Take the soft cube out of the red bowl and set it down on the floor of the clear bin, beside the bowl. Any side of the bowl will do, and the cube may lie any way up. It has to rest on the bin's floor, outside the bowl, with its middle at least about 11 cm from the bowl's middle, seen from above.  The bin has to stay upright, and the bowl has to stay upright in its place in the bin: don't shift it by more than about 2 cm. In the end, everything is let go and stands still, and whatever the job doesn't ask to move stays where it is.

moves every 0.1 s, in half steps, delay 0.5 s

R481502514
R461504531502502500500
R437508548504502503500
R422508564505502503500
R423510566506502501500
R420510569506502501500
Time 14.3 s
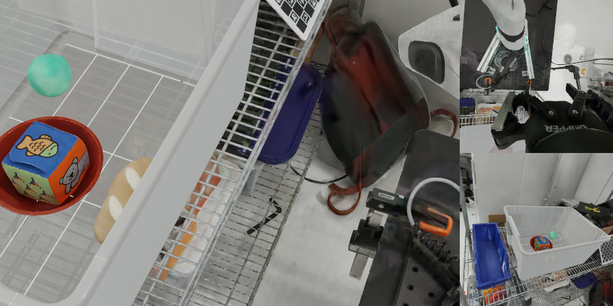C555 R552609290520592467473473407089e653524288

R416510571508502502500
R414510572508502502500
R435508556506500501500
R433508558508500502500
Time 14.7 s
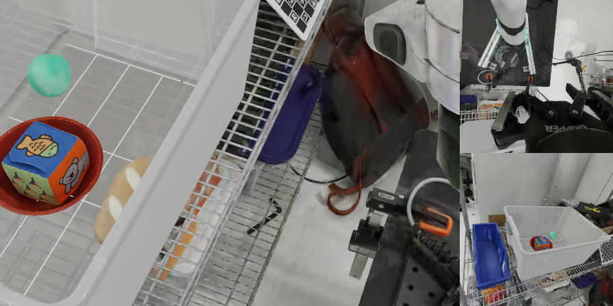C555 R546609293518593468472474408089e649522289

R430510561507502504500
R420510569509502506500
R439508557507502504500
R437512558507502504500
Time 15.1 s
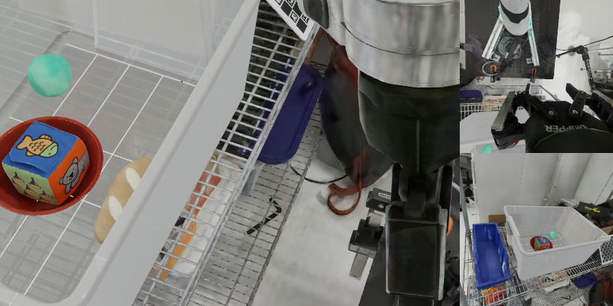C555 R535611302516594471470476408089e637518292

R430514561509502504500
R423514568511502504500
R438512555510502502500
R435514558510502502500
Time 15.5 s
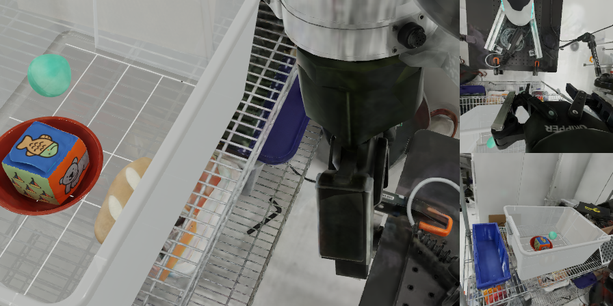C555 R525613310514595473468479408089e627516294

R430516561509504504500
R423516568511504504500
R440512555509504504500
R435516556510504502500
